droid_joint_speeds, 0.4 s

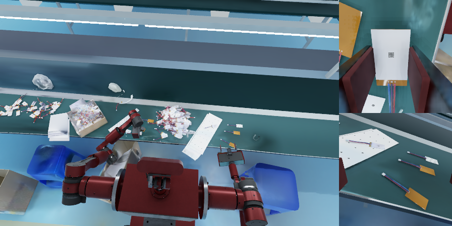R joints 74 -67 -80 -127 18 42 -8, 390 -421 121, 94 0 -35, 10 -95 29, 92. L joints -119 -90 136 -99 -23 118 32, 480 238 37, 1 1 -100, -100 -8 -1, 27. Camera -136 -41 1335, 53 3 -84, 8 -100 1

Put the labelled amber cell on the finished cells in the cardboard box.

[0.00, 0.00, 0.00, 0.00, 0.00, 0.00, 0.00, 0.00, -0.21, 0.12, -0.13, 0.30, -0.06, -0.05, -0.46, 0.77]
